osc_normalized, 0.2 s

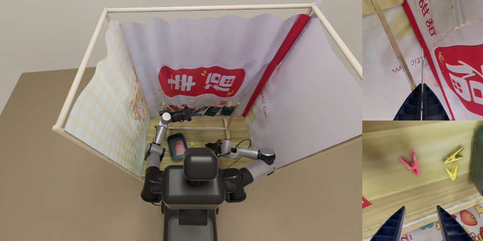R 357 -173 121, 38 30 -88, 3 94 33, 45. L 579 -72 334, 35 -92 -20, 91 28 32, 2. Camera -108 45 1456, 47 1 -88, -1 -100 -2

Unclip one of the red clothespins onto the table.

[0.073, -0.040, 0.215, 0.105, 0.046, -0.201, 0.11, 0.000, 0.000, 0.000, 0.000, 0.000, 0.000, 0.99]
